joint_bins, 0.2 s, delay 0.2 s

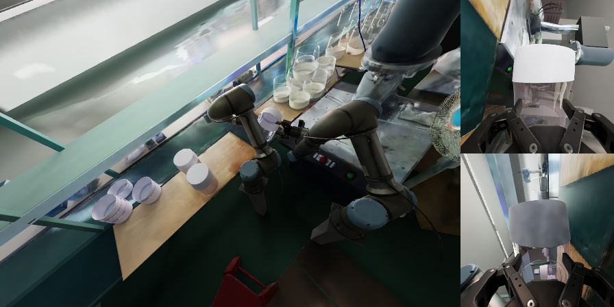R joints -39 -138 -112 71 127 95, 397 255 179, 6 100 -1, -8 -1 -100, 88. L joints -32 -122 -96 -141 59 85, 397 394 178, 2 -100 -1, 8 0 100, 87. Camera -327 -4 966, 41 47 -79, 48 -84 -25

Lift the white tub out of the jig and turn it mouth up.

131 132 128 116 120 149 255 134 134 123 134 121 98 255
